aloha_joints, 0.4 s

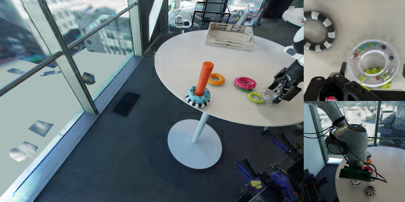R joints 1 13 -22 -146 36 156 -94, 424 -166 28, 10 13 -99, -67 74 3, 87. Camera 282 515 499, 59 -32 -74, -48 -88 -1
[0.014, 0.225, -0.385, -2.541, 0.636, 2.717, -1.640, 1.00]

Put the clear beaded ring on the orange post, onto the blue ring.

[-0.015, 0.291, -0.339, -2.521, 0.715, 2.750, -1.704, 1.00]
